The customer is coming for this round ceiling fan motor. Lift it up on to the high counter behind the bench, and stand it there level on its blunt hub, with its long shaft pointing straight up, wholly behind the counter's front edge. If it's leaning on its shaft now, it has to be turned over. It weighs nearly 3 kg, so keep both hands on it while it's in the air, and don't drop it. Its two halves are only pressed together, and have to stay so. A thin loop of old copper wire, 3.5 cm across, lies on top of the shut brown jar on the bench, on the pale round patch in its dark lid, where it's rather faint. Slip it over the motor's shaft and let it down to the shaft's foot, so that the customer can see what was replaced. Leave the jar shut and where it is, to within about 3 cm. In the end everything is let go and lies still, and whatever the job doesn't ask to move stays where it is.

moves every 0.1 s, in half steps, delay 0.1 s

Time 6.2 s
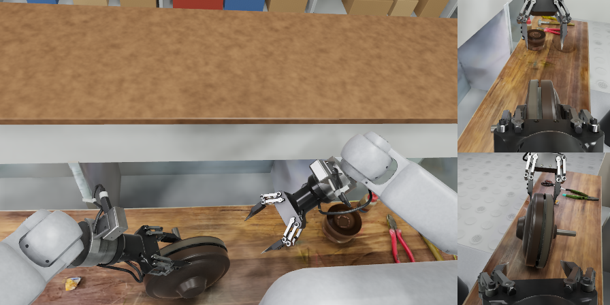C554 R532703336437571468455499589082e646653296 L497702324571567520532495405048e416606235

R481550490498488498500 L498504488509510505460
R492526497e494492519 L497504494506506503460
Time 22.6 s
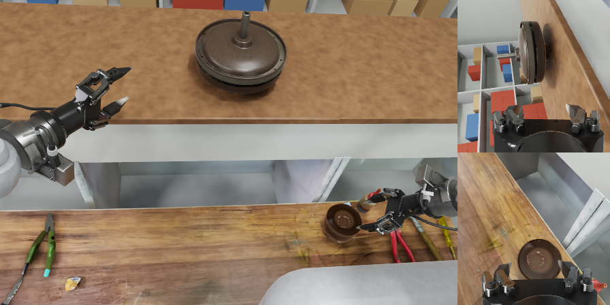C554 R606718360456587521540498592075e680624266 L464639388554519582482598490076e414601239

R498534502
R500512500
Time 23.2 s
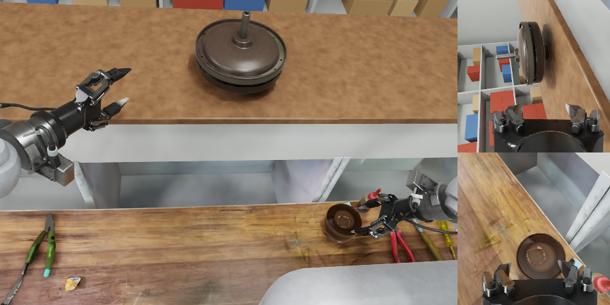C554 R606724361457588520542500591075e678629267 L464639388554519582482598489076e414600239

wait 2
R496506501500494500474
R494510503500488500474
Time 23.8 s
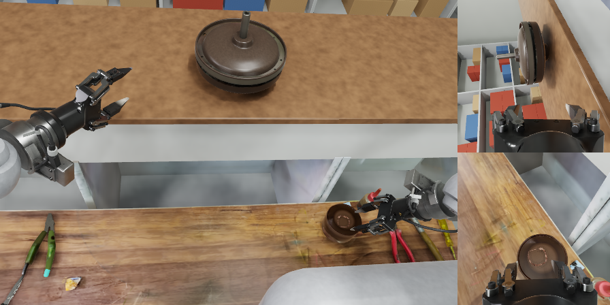C554 R605725361456588517538501593052e677629269 L464639388554519582482598489076e414600239

R493510507500488500500
R493508507500488500500
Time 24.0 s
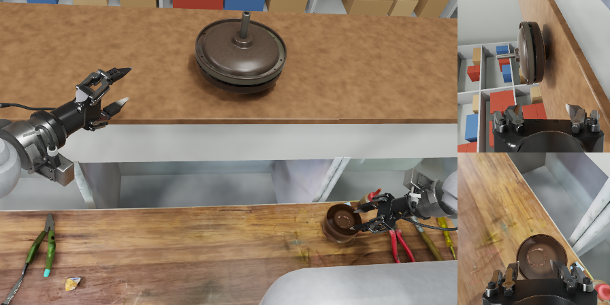C554 R605725361455588516534501594050e676630271 L464639388554519582482598489076e414600239

R495508507500490500500
R493508509500488500500
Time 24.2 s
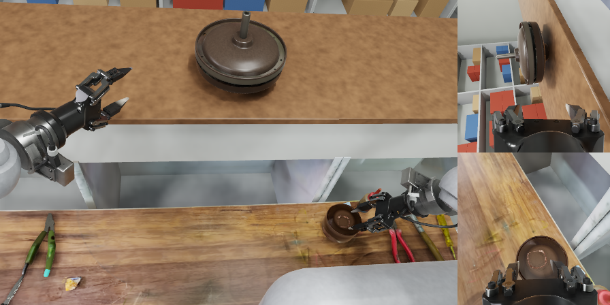C554 R604726362455588514530501595050e675631273 L464639388554519582482598490076e414600239

R493510507500490500500
R495510507500490502500
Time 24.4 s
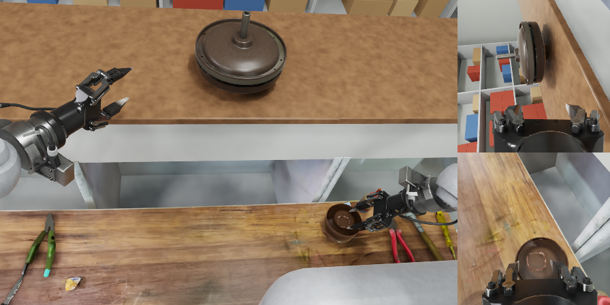C554 R603727363454588512526501597050e675632275 L464639388554519582482598490076e414600239

R495512505500490502500
R497510508500492500500
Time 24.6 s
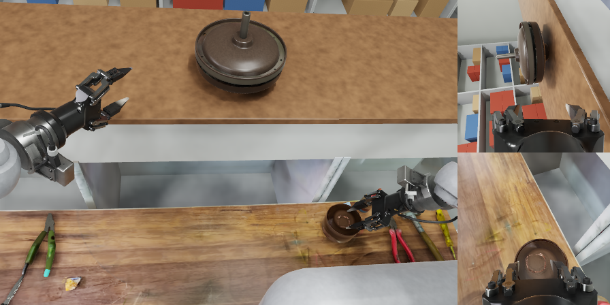C554 R603728363453588510522501597050e674633276 L464639388554519582482598490076e414600239

R496510503500494500500
R496512503500494500500
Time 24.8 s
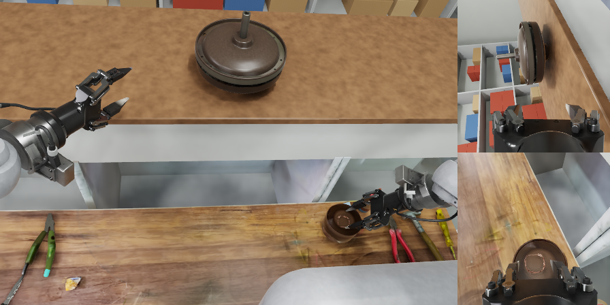C554 R602729364453588509520501598050e673634277 L464639388554519582482598489076e414600239

R498512502
R498512504
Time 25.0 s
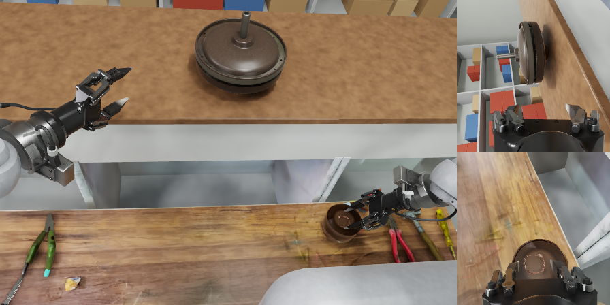C554 R602730364453588507518501598050e672635278 L464639388554519582482598489076e414600239

R498514502
R496512500
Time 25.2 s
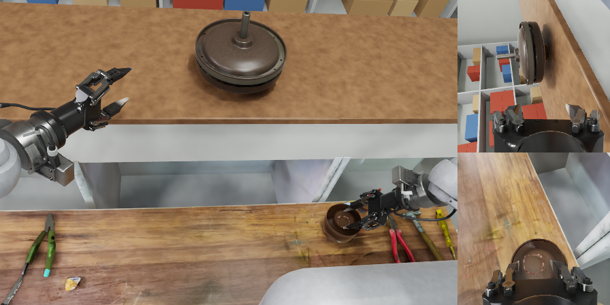C554 R602731364453588507518501598050e672635279 L464639388554519582482598489076e414600239

R500510500
R500508500
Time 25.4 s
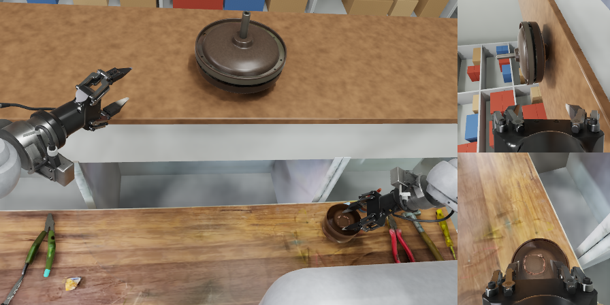C554 R602732364453588507518501598050e671636279 L464639388554519582482598489076e414600239

R500508500
R498508500
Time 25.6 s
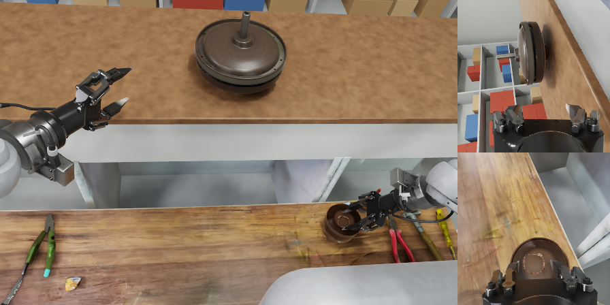C554 R602733364453588507518501598050e671636279 L464639388554519582482598489076e414600239

R500512500
R500500500
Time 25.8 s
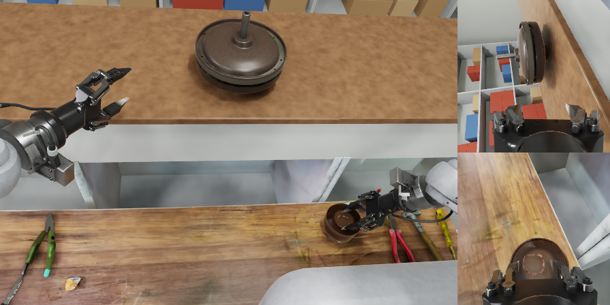C554 R601733365453588508517501598050e671636279 L464639388554519582482598489076e414600239

R500500500
hold
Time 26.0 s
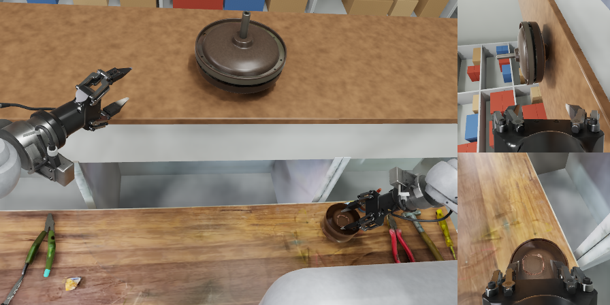C554 R601733365453588508517501598050e671636279 L464639388554519582482598489076e414600239

hold
hold
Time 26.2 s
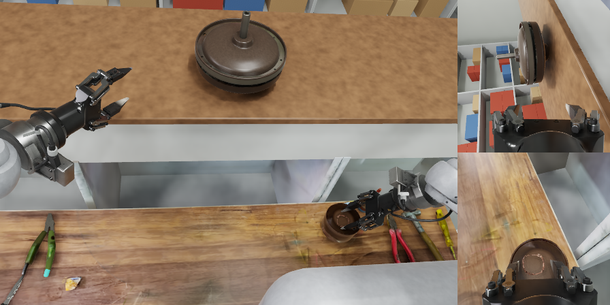C554 R601733365453588507517501598050e671636279 L464639388554519582482598489076e414600239

R500502500500500500473
R500502500500500500473
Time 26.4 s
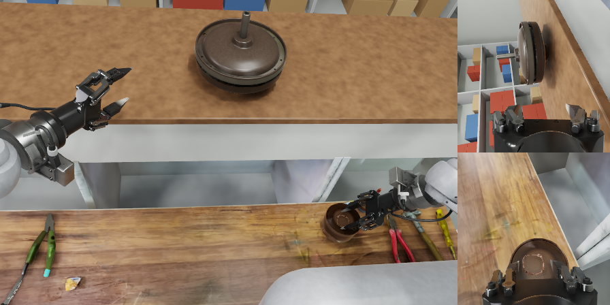C554 R601733365453588507517501598046e671636279 L464639388554519582482598489076e414600239

R500502498500500500482
R500502498500500500490
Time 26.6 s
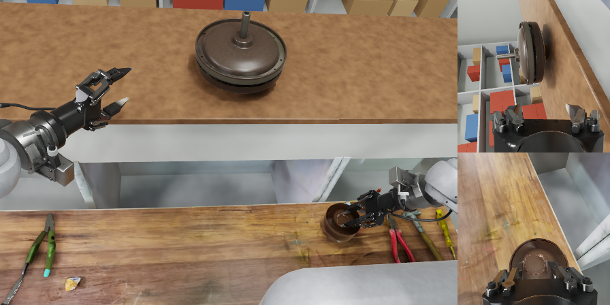C554 R601733365453588507517501598035e670636279 L464639388554519582482598489076e414600239

R500502498500500500490
R500502498500500500490
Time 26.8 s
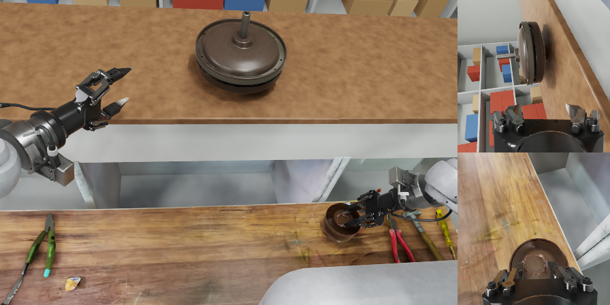C554 R601733365453588507517501598035e671636279 L464639388554519582482598489076e414600239

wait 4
R500476498500500500506
R502450498
R493410505
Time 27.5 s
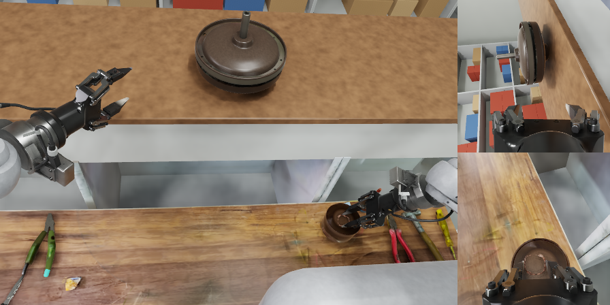C554 R601731364453588507518502598035e672635279 L464639388554519582482598489076e414600239

R483386510502500502500
R466366516505498507500
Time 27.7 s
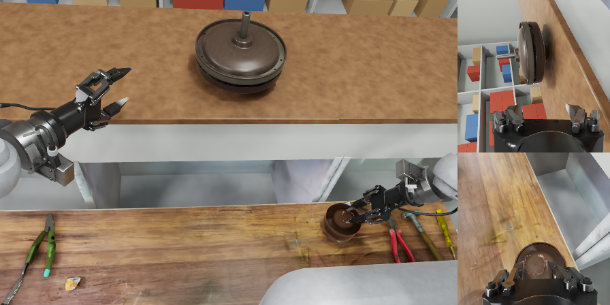C554 R601722364453588507518502598035e674632279 L464639388554519582482598489076e414600239

R456362515505498507500
R450360516503498506500
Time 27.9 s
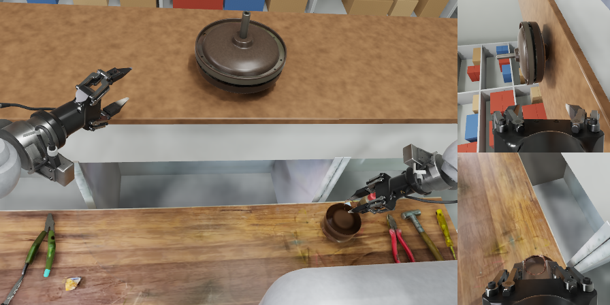C554 R598709365452587507518502598035e676628279 L464639388554519582482598489076e414600239

R446360515503498506500
R447362518505498507500
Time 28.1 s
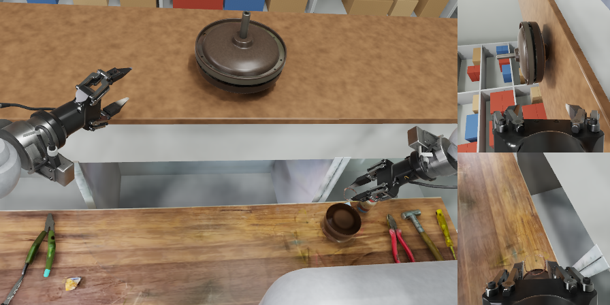C554 R593696366450586507518502598035e677626282 L464639388554519582482598489076e414600239

R445362517505498507500
R445362517505498507500
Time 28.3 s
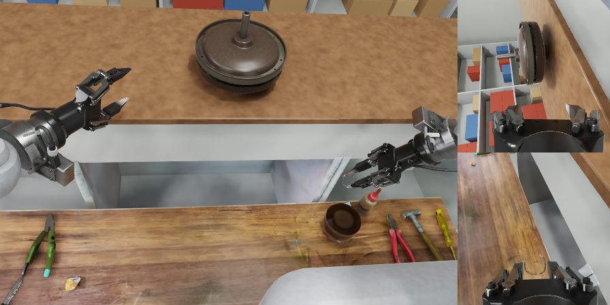C554 R588682368448585508518502598035e677623285 L464639388554519582482598489076e414600239

R443362519505498509500
R455372523504500502500
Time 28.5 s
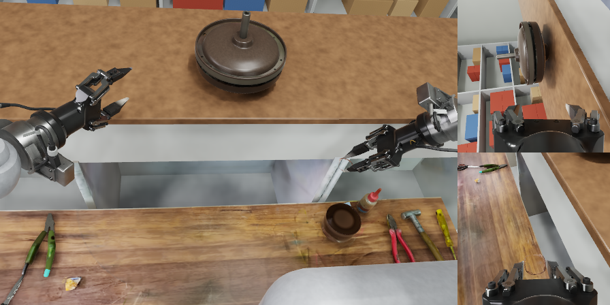C554 R581668369444583508517502599035e678615291 L464639388554519582482598489076e414600239

R448370526504500502500e503336557
R441360537503500504500e485342559
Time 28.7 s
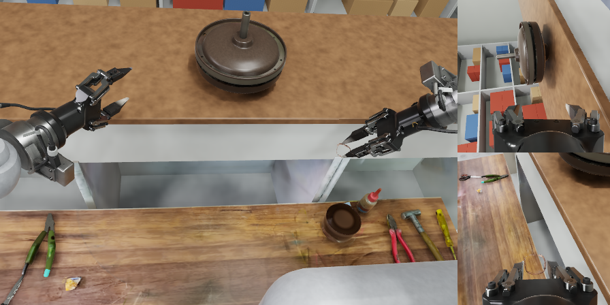C554 R576658371443582508517502599035e680599296 L464639388554519582482598489076e414600239

R437352549505502505500e471350557
R434360562505502505500e456370561
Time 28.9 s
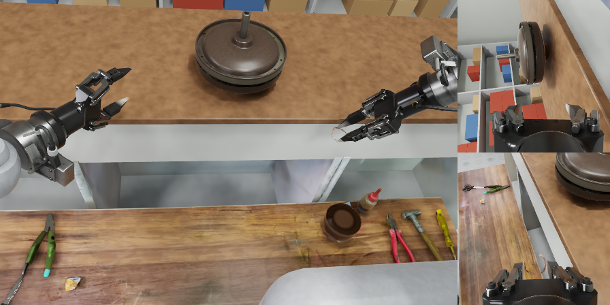C554 R569646373441581508517503599035e678586302 L464639388554519582482598489076e414600239

R437378569505500505500
R434404578503500506500
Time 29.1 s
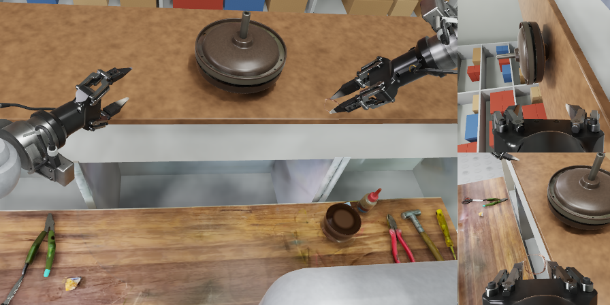C554 R562632380440579509517501599035e673574309 L464639388554519582482598489076e414600239

R429414586503502506500
R426424593503502506500e419444568
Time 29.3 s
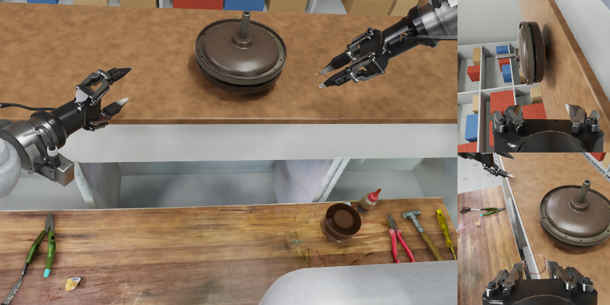C554 R555623387438578510516501599035e666568316 L464639388554519582482598489076e414600239

R425428597501500506500e411448565
R424438603501502506500
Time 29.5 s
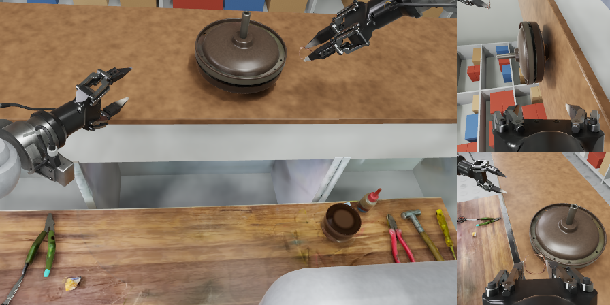C554 R546616396436577510516501599035e658563323 L464639388554519582482598489076e414600239

R420440607503502508500
R420466593501502506500
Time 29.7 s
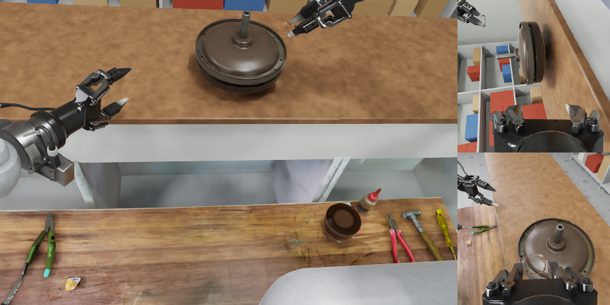C554 R538610407435575510516501599035e647560330 L464639388554519582482598489076e414600239

R421492583e395486547
R438510559e417490532
